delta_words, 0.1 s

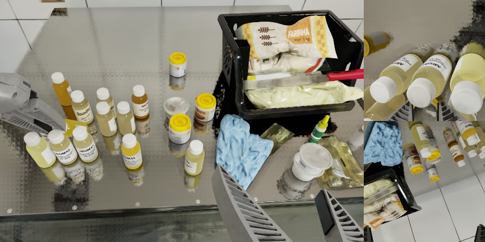R 108 252 125, -8 39 92, -95 -30 5, 119. L -269 451 365, 32 91 27, -94 34 -5, 27. Camera 547, 3 75 66, 100 -4 0

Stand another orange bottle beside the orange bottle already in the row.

L left 3 down 1 away 1 tipleft 1 close 11
